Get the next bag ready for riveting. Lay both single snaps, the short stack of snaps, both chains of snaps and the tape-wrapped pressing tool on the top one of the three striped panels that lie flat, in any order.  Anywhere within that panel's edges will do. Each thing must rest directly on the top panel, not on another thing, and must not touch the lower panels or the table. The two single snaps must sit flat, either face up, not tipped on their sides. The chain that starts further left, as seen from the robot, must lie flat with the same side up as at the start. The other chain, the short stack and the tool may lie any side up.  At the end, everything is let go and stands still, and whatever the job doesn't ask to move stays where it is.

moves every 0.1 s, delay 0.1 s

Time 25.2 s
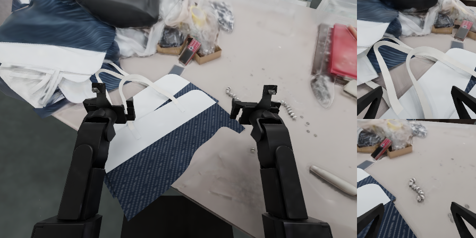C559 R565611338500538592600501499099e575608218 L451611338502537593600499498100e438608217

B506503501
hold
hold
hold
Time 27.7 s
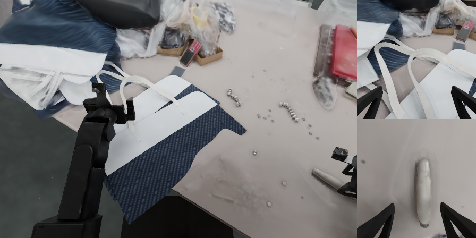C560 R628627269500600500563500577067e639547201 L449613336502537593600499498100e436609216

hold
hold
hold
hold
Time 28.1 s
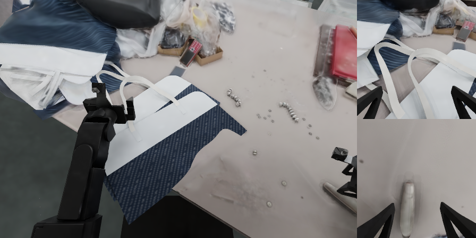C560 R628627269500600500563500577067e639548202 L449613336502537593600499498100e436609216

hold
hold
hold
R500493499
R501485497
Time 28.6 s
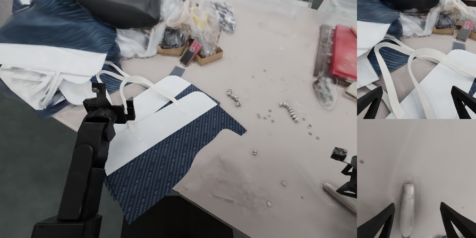C560 R628627269499600500564501577067e639546200 L449613336502537593600499498100e436609216

R510483484500501500500
R520483474500501499500
R522496471500504499500
R519508474500505499500
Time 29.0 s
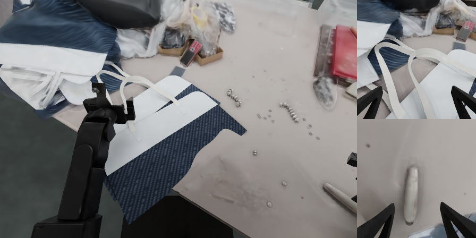C560 R634622262500600500564500577067e638543195 L449613336502537593600499498100e436609216

R509516481500506501500
R504517488499505500500
R501509496
R498503499
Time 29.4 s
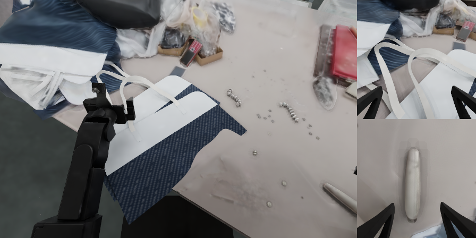C560 R637627258500600500568500574067e636545191 L449613336502537593600499498100e436609216

hold
R499501498
hold
R499501498
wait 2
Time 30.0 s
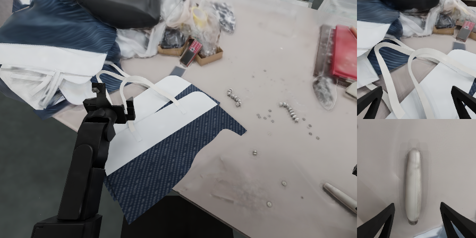C560 R636628257500600500568500573067e636546190 L449613336502537593600499498100e436609216

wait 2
R500502497499501500500
R501503496500502500500
R501504495500503501500
R502506493499503501500
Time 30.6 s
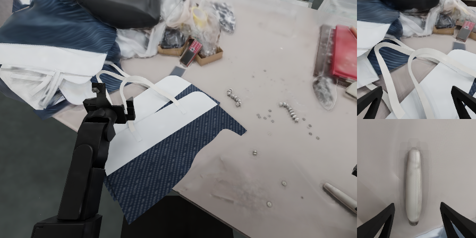C560 R636629256500600500570500571067e635547190 L449613336502537593600499498099e436609216

R503506493499503500500
R503505493499503500500
R501507494
R501508496
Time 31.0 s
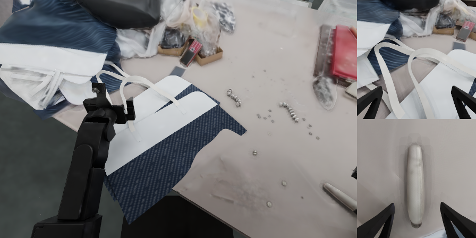C560 R637631255500600500572500570067e635548189 L449613336502537593600499498099e436609216

R501507498
R500507500
R500507501
R500507501
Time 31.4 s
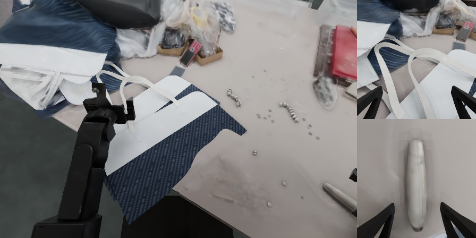C560 R637634254500600500572500569067e634549189 L449613336502537593600499498099e436609216

R499507500
R500508501
R500507500
R499507500
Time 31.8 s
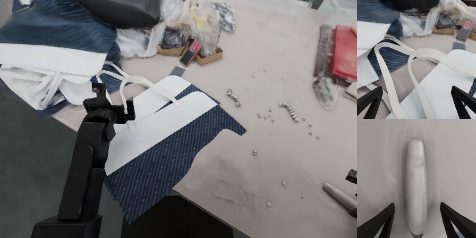C560 R637636254500600500572500569067e634551190 L449613336502537593600499498099e436609216

R500507500
R499507501
R500506501
R500506501
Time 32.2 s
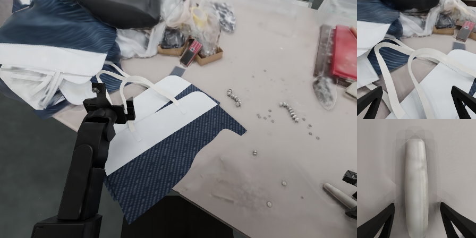C560 R637639254500600500572500569067e634552190 L449613336502537593600499498099e436609216

R500507501
R500507500
R500500500500500500500
R500500500
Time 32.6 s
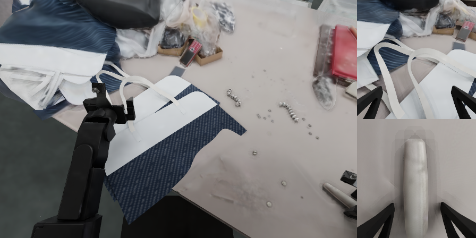C560 R637639255500600500571500570069e633553190 L449613336502537593600499498099e436609216

hold
hold
R500501500500500500460
R500500500500500500460
R500501499500500500460
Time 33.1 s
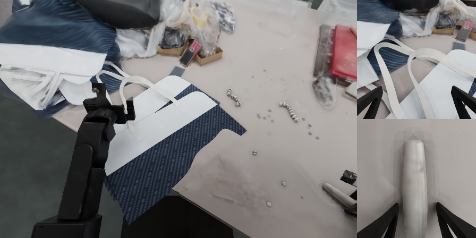C560 R637639255500600500571500570036e633553190 L449613336502537593600499498099e436609216

R500501499500500500465
R500500499500500500472
R500500499500500500472
R500500500500500500472
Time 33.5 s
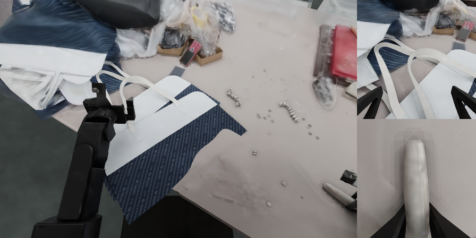C560 R637639255500600500571500570030e633552190 L449613336502537593600499498099e436609216

R500493500
R500485500
R492470503
R487457512
R469458528503496499490
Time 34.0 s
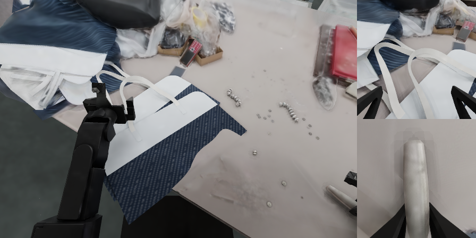C560 R633630254499600497575502566030e634551190 L449613336502537593600499498099e436609216

R454465537503496498490
R438478541503495501490
R432487542503494502490
R434491541503495501490e510513549
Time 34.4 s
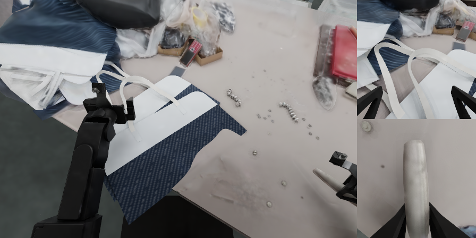C560 R615625266501600498575501566030e635553197 L449613336502537593600499498099e436609216

R433491540503496502490e506517553
R436491535500494500490
R434492538502496502490
R429496537503498504490e488528562
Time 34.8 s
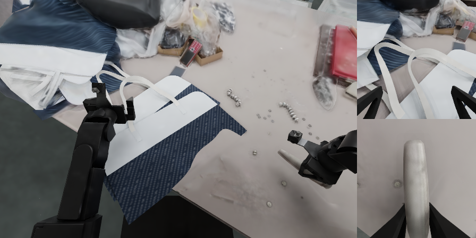C560 R591623281502600498575500566030e635562219 L449613336502537593600499498099e436609216

R432496534502497503490e495505578
R442492534502495498490
R445493534502497498490
R438496533501497500490
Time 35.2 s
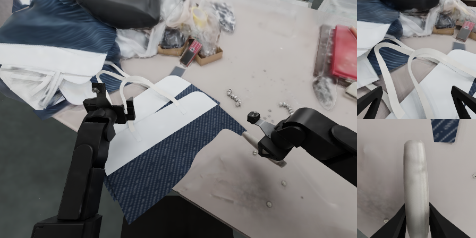C560 R562623297500600501575499566030e625568251 L449613336502537593600499498099e436609216

R435498532500497501490e462496580
R439498533
R442498534
R439500534e447496557
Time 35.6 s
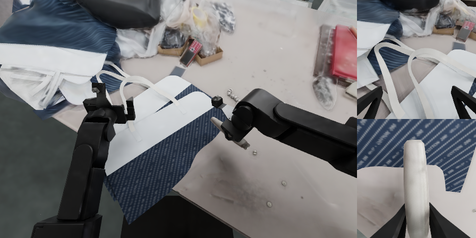C560 R540622308499600501574500567030e611568276 L449613336502537593600499498099e436609216

R440499535e444493552
R443499537500501499490
R443502536
R452515527
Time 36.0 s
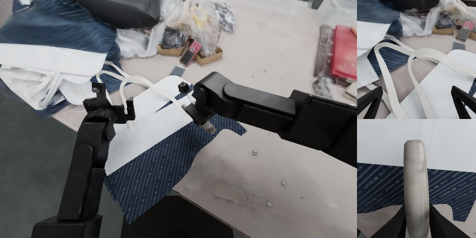C560 R515623322499600501574500567030e590568293 L449613336502537593600499498099e436609216

R464525520e458493520
R488530507e478492512
R504527503501501496490
R506518499
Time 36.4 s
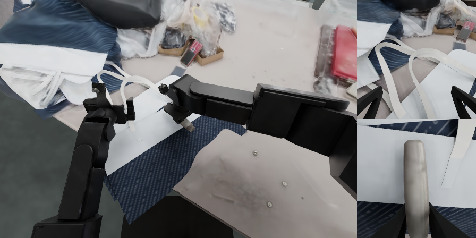C560 R505633326500600502574499567030e576568298 L449613336502537593600499498099e436609216

R504514496
R502509496e499495503
R501504498e500492505
R502499499
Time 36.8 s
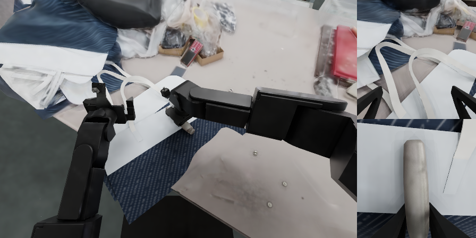C560 R506637325500600501575499566030e576568298 L449613336502537593600499498099e436609216

hold
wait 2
R501499500499500500526
R501499500499500500526
R501499500500500500522
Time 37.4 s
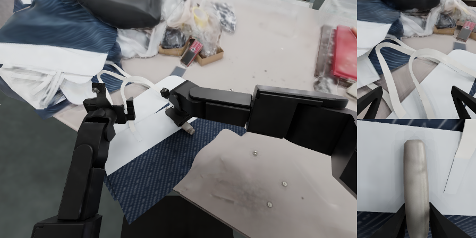C560 R506637325500600501574500567051e575567299 L449613336502537593600499498099e436609216

R501499501500500500505
hold
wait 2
R500492502
R500483504
